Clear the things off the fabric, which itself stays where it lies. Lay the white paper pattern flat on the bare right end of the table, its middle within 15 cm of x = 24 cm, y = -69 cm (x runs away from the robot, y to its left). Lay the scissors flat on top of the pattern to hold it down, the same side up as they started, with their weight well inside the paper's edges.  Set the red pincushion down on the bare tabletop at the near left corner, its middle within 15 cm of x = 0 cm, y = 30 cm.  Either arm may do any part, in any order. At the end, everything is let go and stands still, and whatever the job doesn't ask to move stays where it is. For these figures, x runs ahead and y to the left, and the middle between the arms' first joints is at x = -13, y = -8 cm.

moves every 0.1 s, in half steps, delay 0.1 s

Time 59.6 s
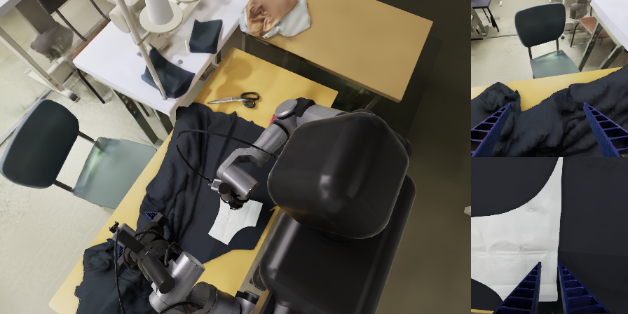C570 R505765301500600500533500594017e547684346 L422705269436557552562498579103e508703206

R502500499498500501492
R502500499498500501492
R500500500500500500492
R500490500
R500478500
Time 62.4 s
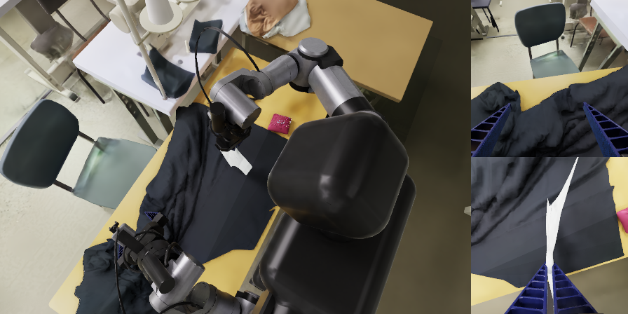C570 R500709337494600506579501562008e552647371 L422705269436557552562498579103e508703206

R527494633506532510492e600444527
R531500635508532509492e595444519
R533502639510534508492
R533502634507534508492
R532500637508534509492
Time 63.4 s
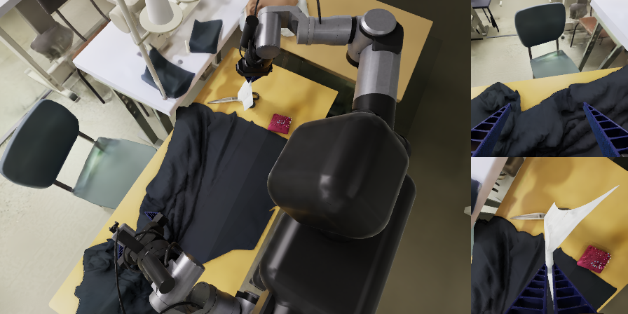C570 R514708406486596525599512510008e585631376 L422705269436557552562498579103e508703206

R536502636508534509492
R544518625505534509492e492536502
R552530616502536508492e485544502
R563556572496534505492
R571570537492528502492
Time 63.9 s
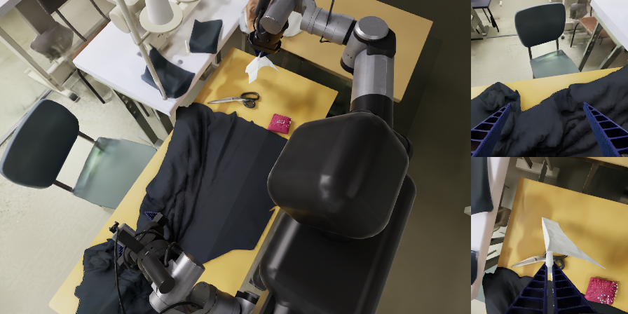C570 R525712437488593533596520481008e585637376 L422705269436557552562498579103e508703206

R577592492486520499492
R580602467484518496492
R582608454483516494492
R580610451481514495492
R580608451481514495492
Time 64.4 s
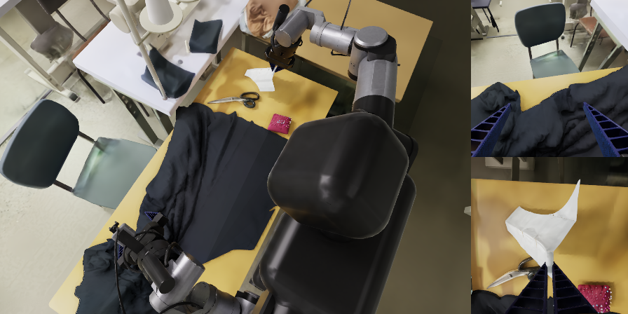C570 R542732434493597525592516464008e589642375 L422705269436557552562498579103e508703206

R580604455484516496492
R570590461486514496492
R561578466488510495492
R544558476492506498492
R536546479
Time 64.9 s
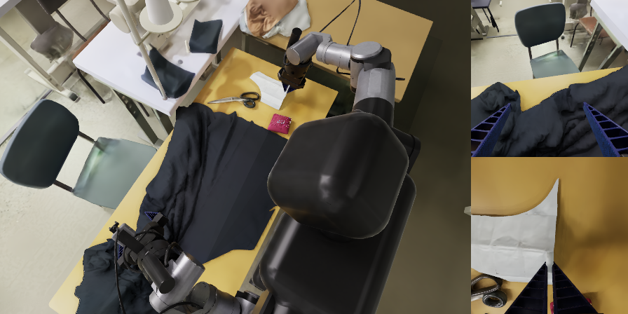C570 R560758423498599511587507451008e593653372 L422705269436557552562498579103e508703206

R527532486
R521526488
R509514492
R507506496
hold
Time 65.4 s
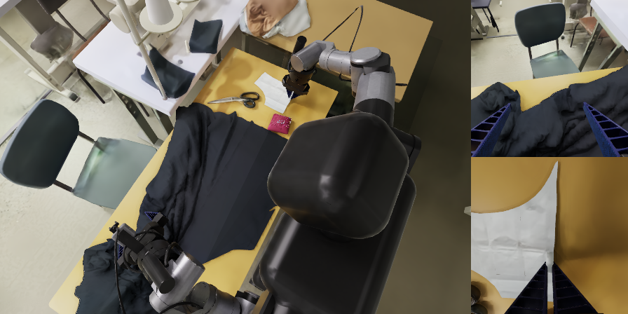C570 R565764421499599510587506451008e594656370 L422705269436557552562498579103e508703206

hold
hold
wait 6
R500500500500500500522
R500500500500500500522
R500500500500500500517
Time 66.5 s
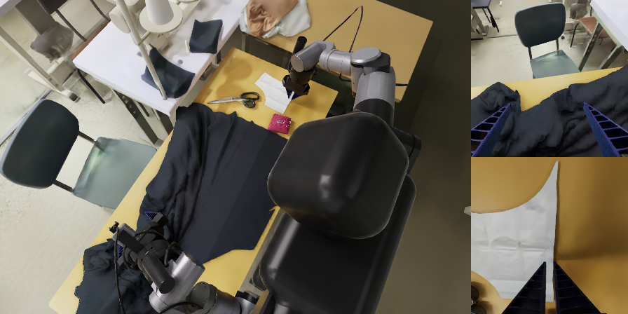C570 R565764420499599510587506451019e595656370 L422705269436557552562498579103e508703206

hold
hold
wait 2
R498490501
R497478499
R475460496503492498540
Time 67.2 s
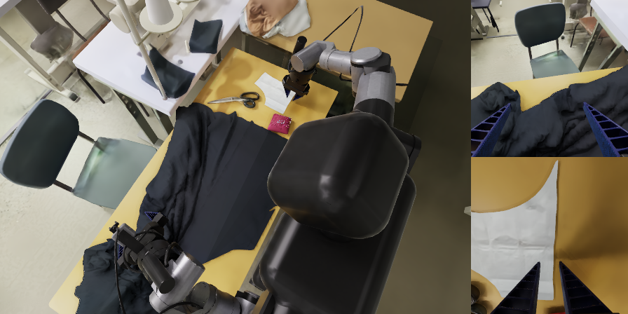C570 R565763420498599510587506451029e594655370 L422705269436557552562498579103e508703206

R452450493505482497540
R412464485507468496540
R389480482508460493540
R371492474508456493529
R373496477509458495513
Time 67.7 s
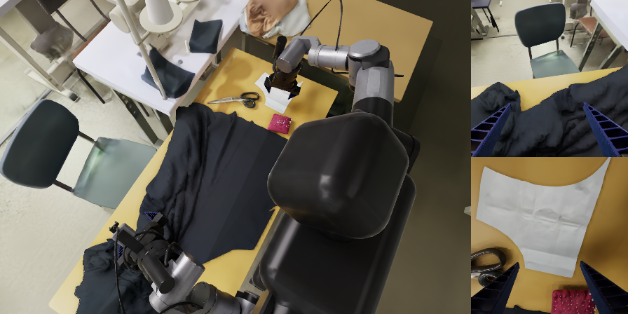C570 R547755418500599516596505472095e589652372 L422705269436557552562498579103e508703206

R380500478509460495500
R394502481509464495500
R417506486507472496500
R434510490505478497500
R465514495503488498500
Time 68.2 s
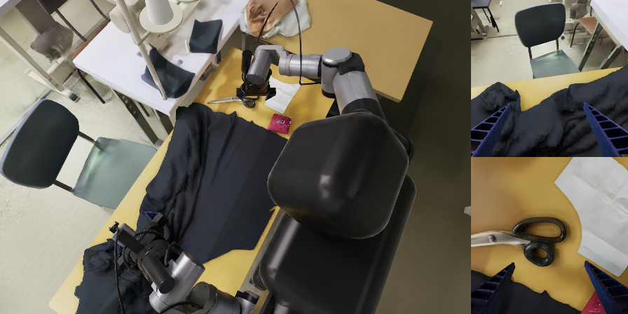C570 R521756413498598522600502502102e574658372 L422705269436557552562498579103e508703206

R483516498502494499500
R500510504
hold
hold
hold
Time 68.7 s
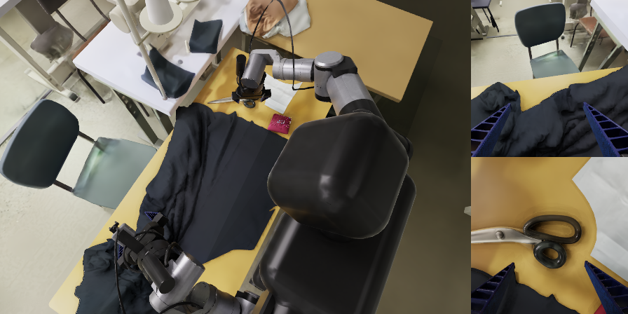C570 R516759413497597523600501508102e569661371 L422705269436557552562498579103e508703206

R500510504502506499500
R499522505502510499500
R497528499499506498500
R500526500
R501522502
R503518501
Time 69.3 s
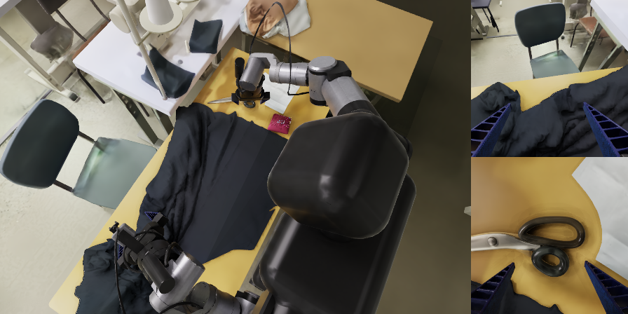C570 R516764413499597523600500504102e565664369 L422705269436557552562498579103e508703206

R500508500500502500460
R500502500500502500460
R500500500500500500460
R500502500500500500460
R500502500500500500460
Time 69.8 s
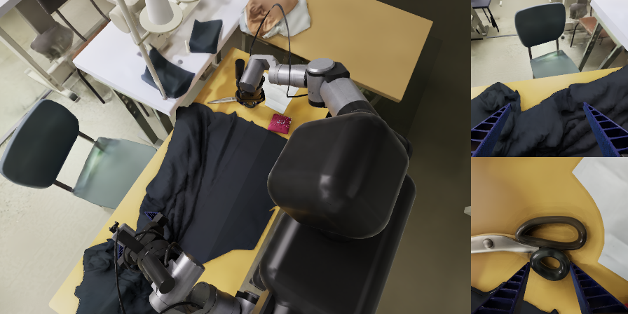C570 R516765413499597523600500503055e564665369 L422705269436557552562498579103e508703206

R499500498500500500460
R499500498500500500460
R499500498500500500460
R500490500
R500480500
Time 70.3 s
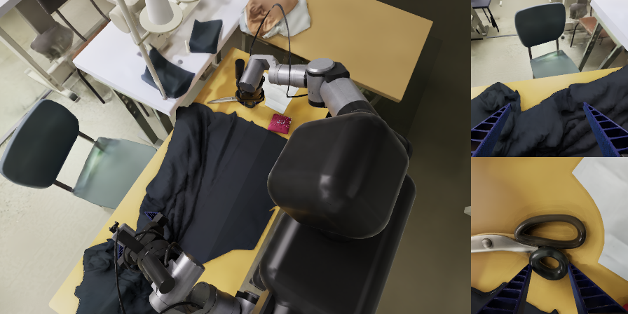C570 R516765414499597523600500503052e564665369 L422705269436557552562498579103e508703206

R502460503
R500446504
R496454505
R495470503
R497484502
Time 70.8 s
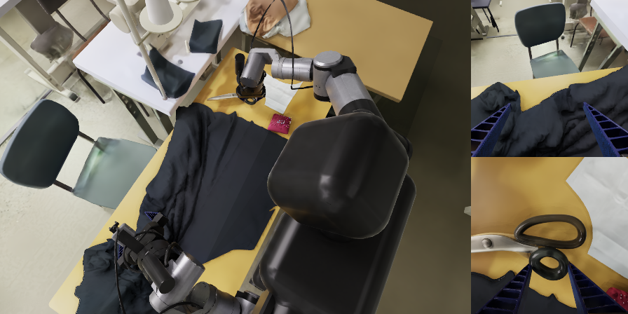C570 R517757413500597523600500504052e568661371 L422705269436557552562498579103e508703206

R496490505
R496492505
R496494505
R496494505
R496494505
R498494504
R499496503
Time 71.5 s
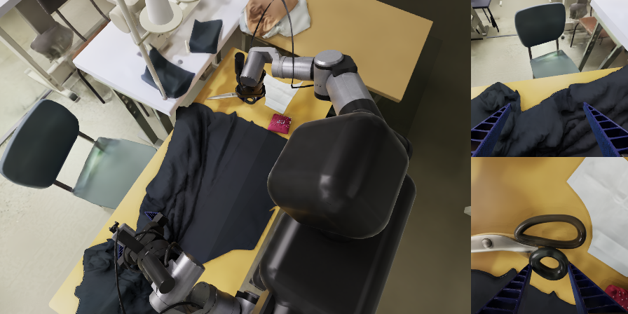C570 R516756413499597523600500504052e569660372 L422705269436557552562498579103e508703206

hold
hold
hold
R511494503500504500490
R525490506500508500490
R561482513500516500490
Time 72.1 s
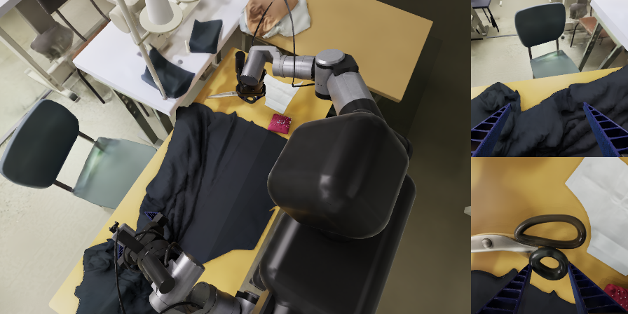C570 R517755414499597523600501501052e571658372 L422705269436557552562498579103e508703206

R585476515500524500490
R612478525501534497490
R622482521499538498490
R627498523499538498490
R621512524502536499490
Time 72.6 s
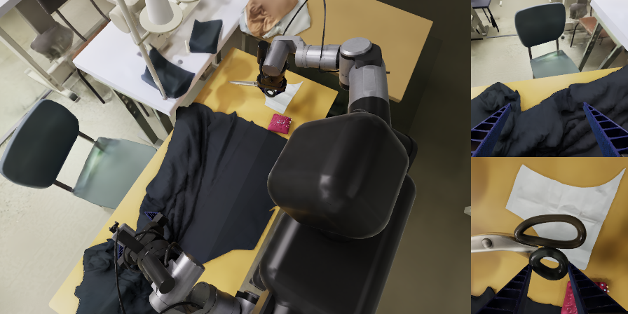C570 R542749419506597522596500474052e585651374 L422705269436557552562498579103e508703206

R590540514500526500490
R567560512499516498490
R532562502499510498490
R518554499
R504536500
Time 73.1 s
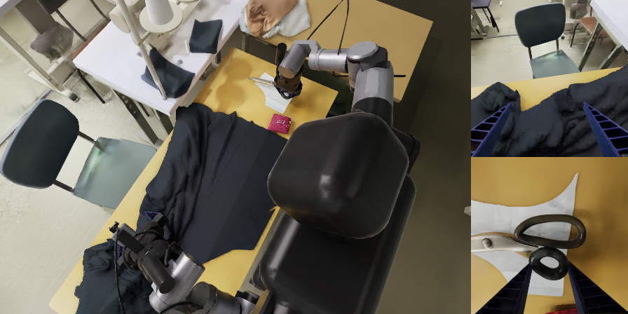C570 R559760422510597521590500457052e591653372 L422705269436557552562498579103e508703206

R504526500
R504514502
R504506500
R504502500
R504502500
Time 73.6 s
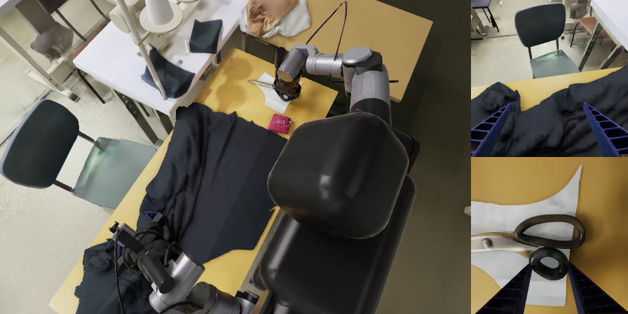C570 R559764422510597521590500457052e589657371 L422705269436557552562498579103e508703206

R504502500
R504502500
R504502500
hold
hold
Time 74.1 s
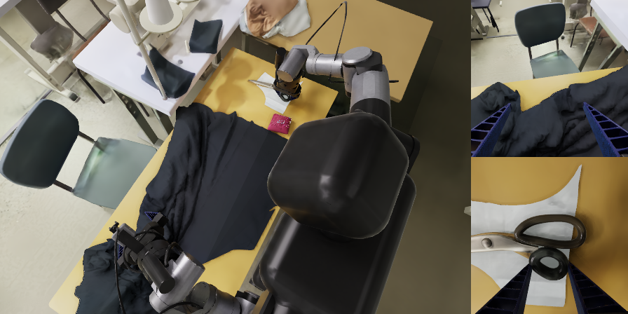C570 R559764422510597521590500457052e589657371 L422705269436557552562498579103e508703206

hold
hold
hold
R500500500500500500522
R500500500500500500522
